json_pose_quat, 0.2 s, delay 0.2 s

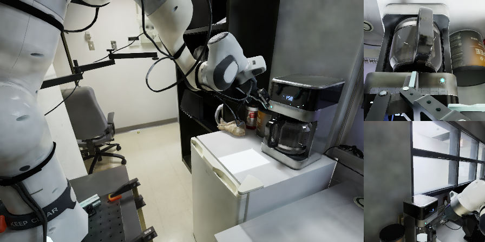R 750 140 274, 64 5 -77, -9 100 0, 87. Camera 185 -415 539, 34 85 -41, 92 -39 -5
{"arm": {"position": [0.750, 0.140, 0.274], "rotation": [0.340, -0.042, 0.939, 0.013], "gripper": 0.087}}

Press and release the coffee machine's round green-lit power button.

{"arm": {"position": [0.744, 0.140, 0.277], "rotation": [0.339, -0.041, 0.940, 0.013], "gripper": 0.088}}
